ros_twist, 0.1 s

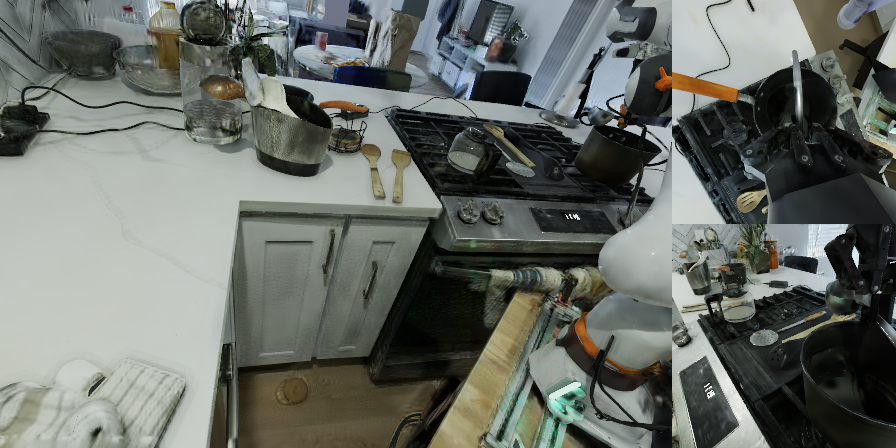R 149 -705 210, -29 -8 -95, -39 92 5, 13. Camera 225 620 447, 43 -65 -63, -74 -65 16

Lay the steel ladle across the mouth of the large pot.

twist: {linear: {x: -0.004, y: 0.001, z: -0.002}, angular: {x: 0.00, y: 0.00, z: 0.00}}
gripper: {position: 0.000}
